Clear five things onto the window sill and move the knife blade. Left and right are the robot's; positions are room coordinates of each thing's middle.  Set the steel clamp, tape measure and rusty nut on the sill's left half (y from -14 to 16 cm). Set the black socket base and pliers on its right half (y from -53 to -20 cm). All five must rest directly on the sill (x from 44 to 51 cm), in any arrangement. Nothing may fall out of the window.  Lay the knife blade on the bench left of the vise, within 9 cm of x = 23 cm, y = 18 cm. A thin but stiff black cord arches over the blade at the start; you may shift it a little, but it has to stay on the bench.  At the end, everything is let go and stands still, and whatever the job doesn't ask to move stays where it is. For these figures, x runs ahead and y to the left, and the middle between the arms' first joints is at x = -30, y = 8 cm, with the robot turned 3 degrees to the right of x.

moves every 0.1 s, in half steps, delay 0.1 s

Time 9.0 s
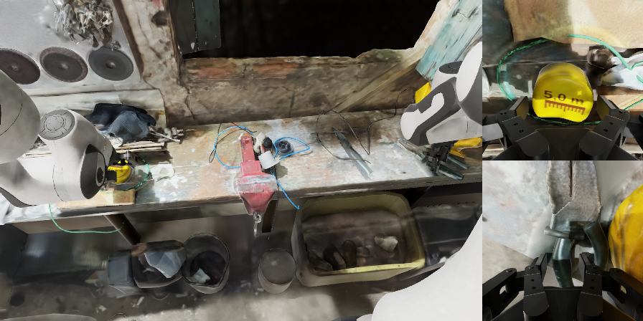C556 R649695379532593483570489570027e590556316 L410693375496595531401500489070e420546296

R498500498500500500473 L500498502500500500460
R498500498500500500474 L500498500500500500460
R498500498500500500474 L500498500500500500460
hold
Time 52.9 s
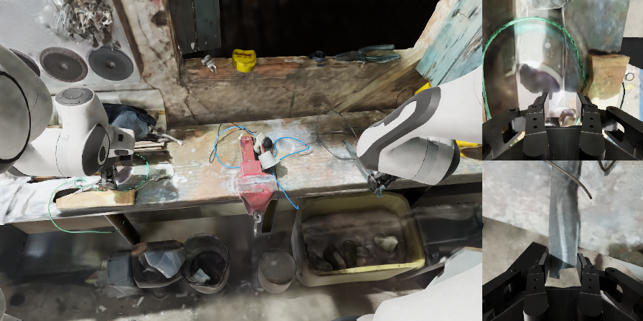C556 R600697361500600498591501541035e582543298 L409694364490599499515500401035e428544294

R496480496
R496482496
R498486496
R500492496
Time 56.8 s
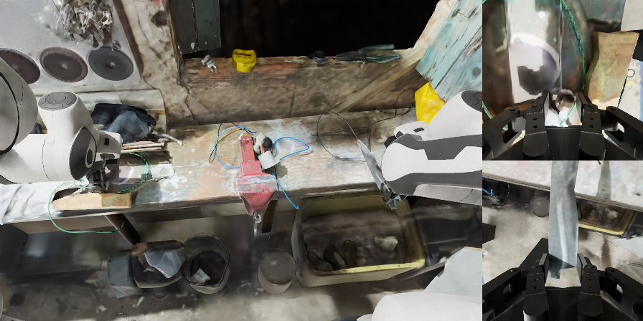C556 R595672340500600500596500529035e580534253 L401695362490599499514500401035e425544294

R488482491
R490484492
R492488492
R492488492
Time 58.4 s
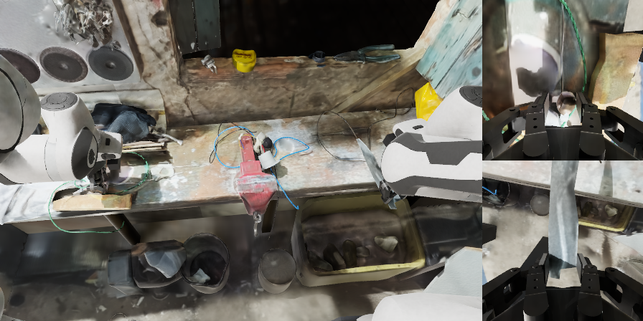C556 R593669339500600499596500528035e579534249 L401696362490599499514500401035e425545295

L500496498
L500496498
R473494511502506500490 L500494498500498500465
R447486522502510500490 L500494498500498500465
R422478530502516500490 L500494498500500500466
R408470538502518502490 L500494498500500500478
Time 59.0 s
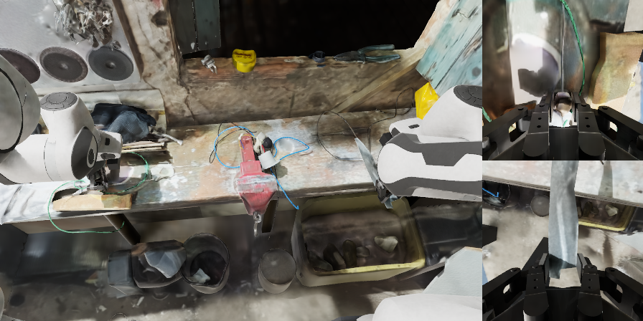C556 R588669340501600499597499524035e579534249 L401696362490599499515500401023e425545295

R404466542502518504490 L502494496500500500478
R404464540500518504490 L502494496500500500478
R406464538498520504490 L502494496
R404464536496520504490 L502494496
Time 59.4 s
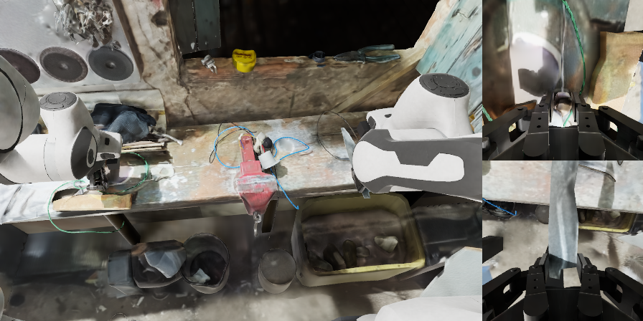C556 R575665346502600502599498516035e578534249 L401696362490599499515500401023e425545294

R404466536496520504490 L510482496
R402470535496520504490 L518472495
R402474537494520504490 L520446499
R400478537494520506490 L520424501
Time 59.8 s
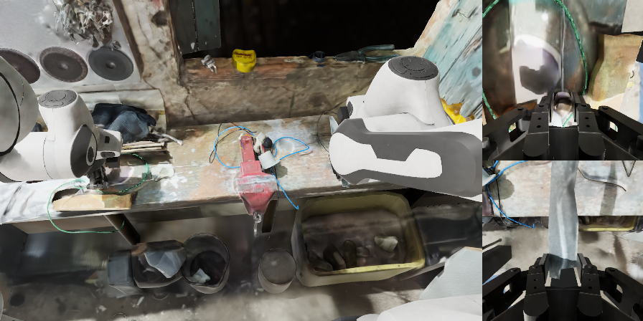C556 R564660349502600503600498508035e577534249 L402694362490599498515500401023e425544292

R398480539492520506490 L512406501
R396484541490520506490 L504396498
R394488543490520506490 L498394496
R392490543490520506490 L496396494
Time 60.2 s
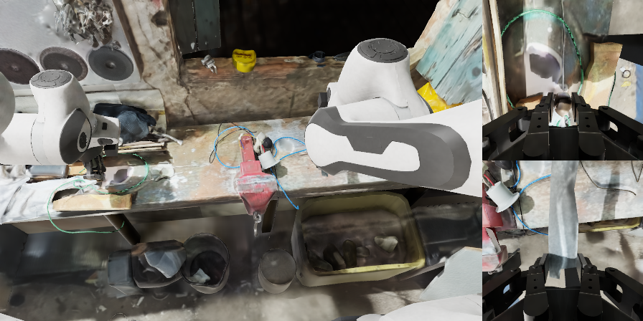C556 R550654354502600504600498497035e575534252 L404679363491600498515499401023e423538281

R392492543490518506490 L498428496
R390494543490518506490 L498460496
R388496543490520506490 L498488498
R388496541490520506490 L496504498
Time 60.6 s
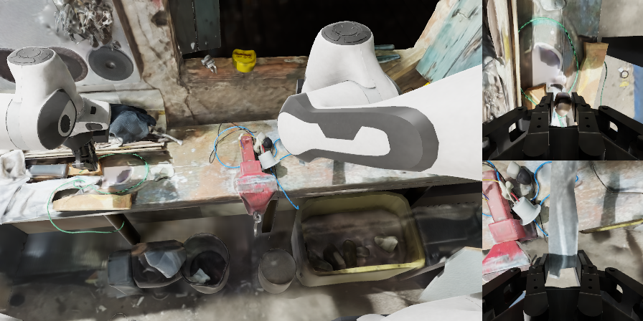C556 R536651360502600505599499488035e573533258 L404669363492600499515500401023e421535272

R388500541488520505490 L496510498
R388502541488518505490 L496508498
R388504543490518504490 L496506500
R388506545490518504490 L498506504
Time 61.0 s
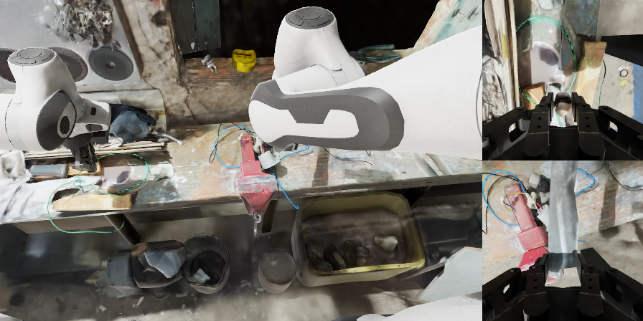C556 R522648364500600504598501478035e570534266 L403670362490600498515500401023e421535271

R390510545490518502490 L498504506
R390512545490516502490 L500504506
R390514545490516500490 L500504506
R390516545490516500490 L500504504
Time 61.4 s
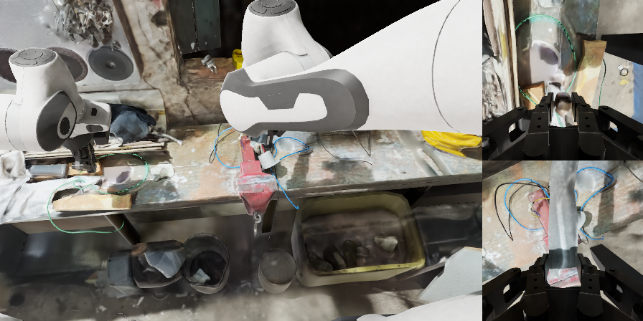C556 R510647368500600504595501470035e567535273 L403670362490599498515500401023e421535271

R390516545492518502490 L500504504
R390518545492518502490 L500504502
R390518545492518502490 L500504502
R390518545490516500490
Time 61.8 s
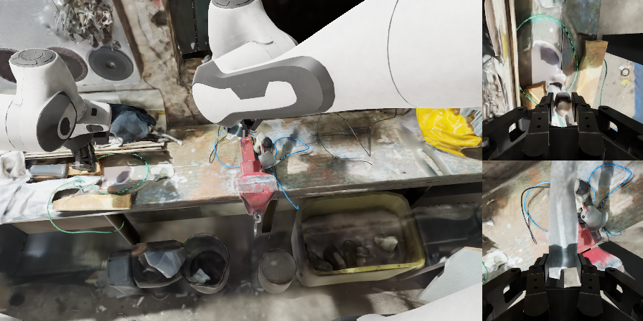C556 R494647374500600504592502461035e562538284 L403670362490599499515500401023e421535271

R388518545490516500490
R388518545492516502490
R388524547492518502490
R390528545492518502490
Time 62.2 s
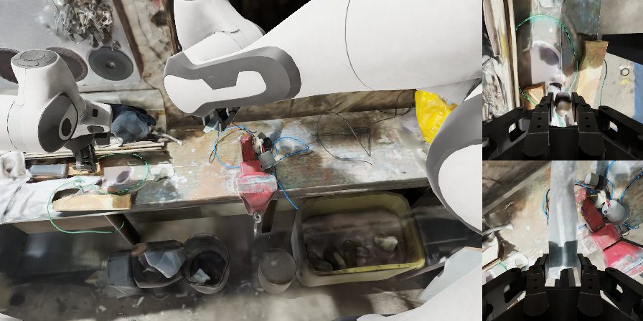C556 R480647379500600504588502453035e557543294 L403670362490599499515500401023e421536272

R396542543492520500490
R400554543492522500490
R410574540492522500490
R420588538492522500490
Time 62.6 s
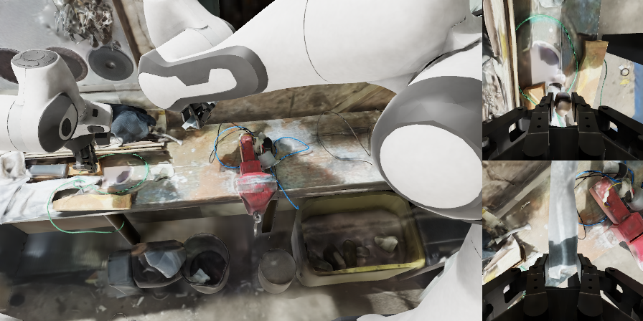C556 R469650383500600503584502445035e551549301 L403670362490599499515500401023e421536272

R434600533492522500490
R447608530494520500490
R455610526494520502490
R459612524496518502490
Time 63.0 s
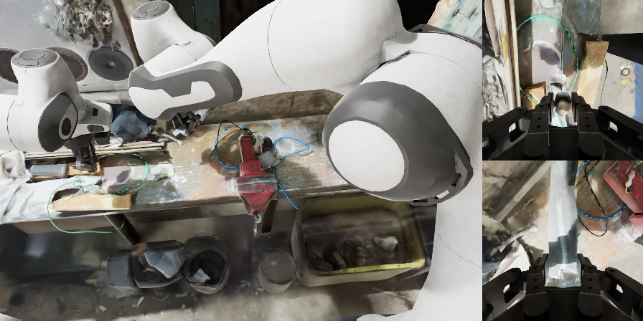C556 R461665386501600501576500436035e544559309 L403670363490599499515501401023e421536272

R461612522496518502490
R461612520498518502490
R465608518498516504490
R469600517498512504490
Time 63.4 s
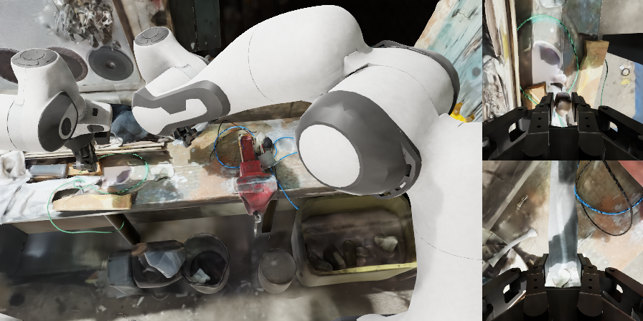C556 R458679387501600501571500429035e539566314 L403670363490599499515501401023e421536272

R475576515498508502490
R479564517
R479556517
R479552515
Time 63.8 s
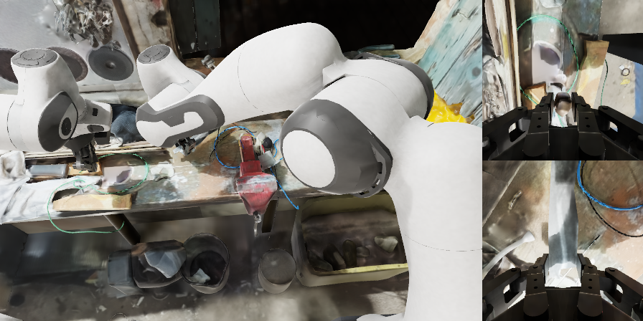C556 R457687388501600501569500428035e536571316 L403670363490599499515501401023e421536272

R481552513
R481550513
R483546511
R483544511
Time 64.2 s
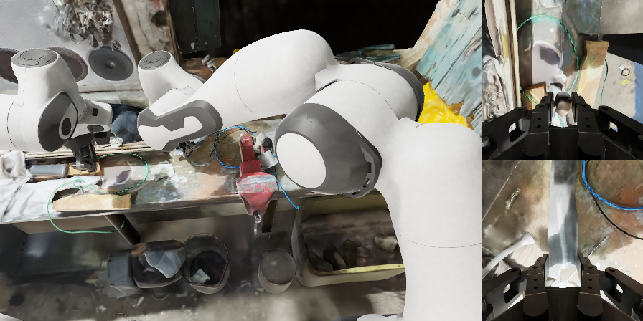C556 R456691388501600501569500428035e535574317 L403670363490599499515501401023e421536272

R483540511
R486538507
R490538506
R490534506
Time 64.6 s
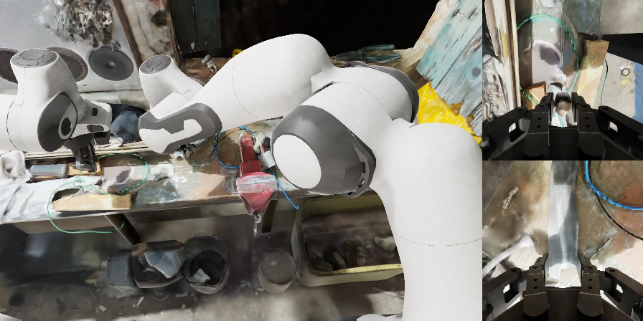C556 R456694388501600501569500428035e535575318 L403670362490599499515500401023e421536272

R490530506
R490528506
R490526506
R490524506
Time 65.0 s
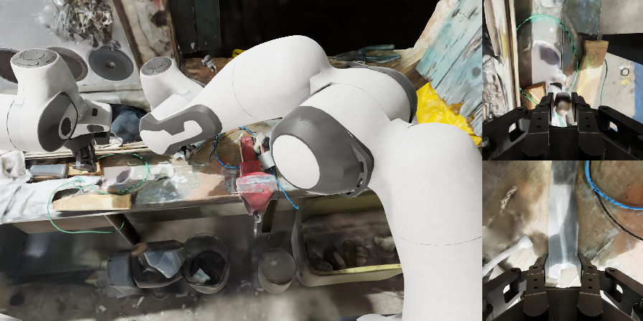C556 R456695388501600501569500427035e534576318 L403670362490599499515500401023e421536272

R490522506
R490516506
R492508504
R494502502
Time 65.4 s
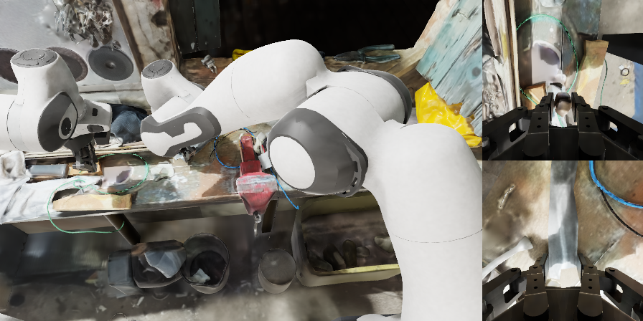C556 R456697389501600500568500427035e534578319 L403670362490599499515500401023e421536272

R496502498
R498502498
R500502496
R500502496
